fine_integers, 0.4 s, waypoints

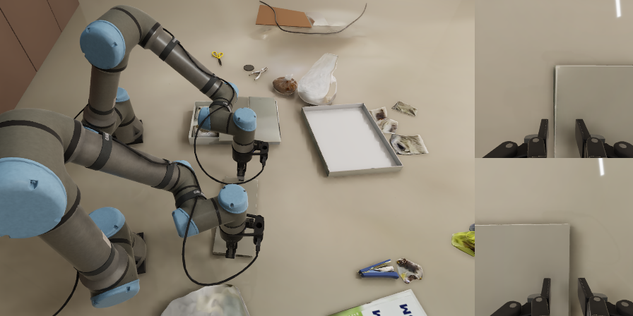R 359 -372 42, 0 0 -100, -31 -95 0, 32. L 459 -79 43, -1 1 -100, -31 -95 0, 32. Camera 280 -787 977, 15 64 -75, 98 -22 0
35880,-37189,4179,30994,-4965,-6,3215,45856,-7891,4284,-30974,4982,126,3183

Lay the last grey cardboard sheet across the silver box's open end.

35886,-37296,3155,30990,-4977,-11,3149,45912,-7726,3235,-30979,5000,106,3226
